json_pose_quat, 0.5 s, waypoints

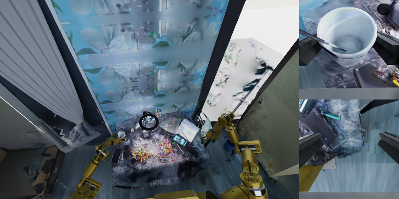R 441 -468 163, 3 0 -100, -1 -100 0, 91. L 626 337 127, 63 -30 -71, -43 -90 -1, 76. Camera -58 78 1318, 70 -4 -71, -9 -99 -3
{"right": {"position": [0.441, -0.468, 0.163], "rotation": [0.001, -1.000, 0.006, -0.014], "gripper": 0.091}, "left": {"position": [0.626, 0.337, 0.127], "rotation": [0.081, 0.903, -0.205, 0.369], "gripper": 0.076}}

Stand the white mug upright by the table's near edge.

{"right": {"position": [0.443, -0.469, 0.164], "rotation": [0.000, -1.000, 0.006, -0.014]}, "left": {"position": [0.625, 0.314, 0.127], "rotation": [0.091, 0.902, -0.209, 0.367], "gripper": 0.065}}
